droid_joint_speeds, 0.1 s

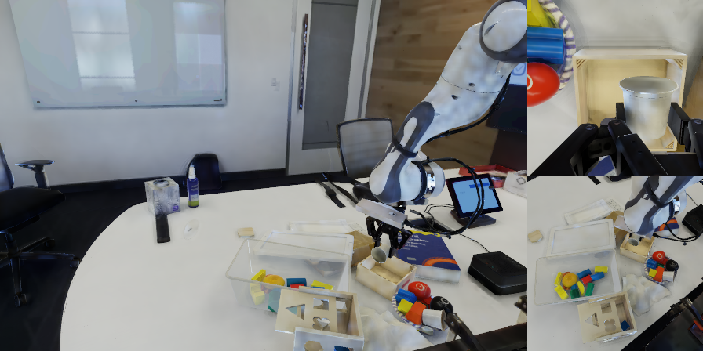R joints 7 36 -6 -126 8 162 60, 539 -1 124, 0 -1 -100, 91 41 0, 44. Camera -141 615 676, 89 -29 -36, -30 -95 3

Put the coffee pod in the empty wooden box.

[0.00, -0.01, 0.00, -0.01, 0.00, 0.00, 0.00, 0.95]
